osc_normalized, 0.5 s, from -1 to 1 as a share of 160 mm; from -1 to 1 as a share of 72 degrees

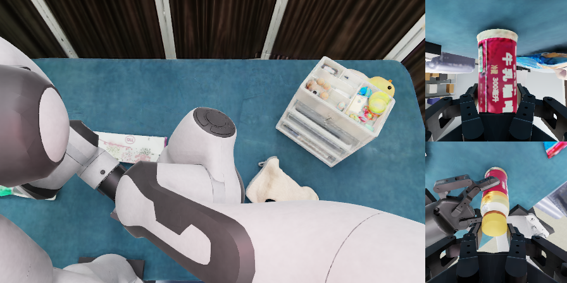R 172 136 178, -31 40 -86, -79 -62 -1, 35. L 169 140 82, -54 -77 -34, 82 -57 -1, 50. Camera 93 8 854, 35 -1 -94, 5 -100 3

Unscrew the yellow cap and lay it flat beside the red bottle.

[0.007, 0.010, 0.014, -0.003, -0.002, 0.391, 1.00, 0.000, 0.000, 0.000, 0.000, 0.000, 0.000, 0.76]
